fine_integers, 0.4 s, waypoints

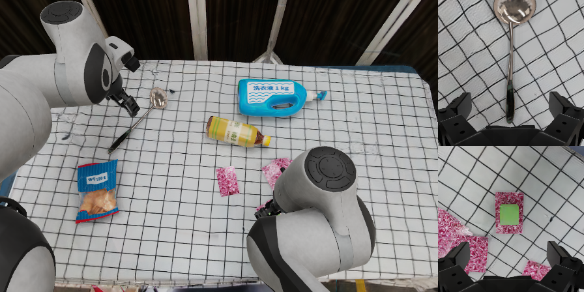R 347 -143 142, 0 0 -100, -56 83 0, 85. L 597 292 141, -1 0 -100, -55 -84 0, 85. Camera 231 5 841, 35 1 -94, 6 -100 1
34677,-14251,14224,-9284,29995,35,8491,59709,29218,14055,-30108,8934,92,8471

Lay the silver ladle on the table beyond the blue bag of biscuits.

34660,-14259,14211,-9285,30005,31,8500,59615,29222,14101,-30111,8943,96,8497
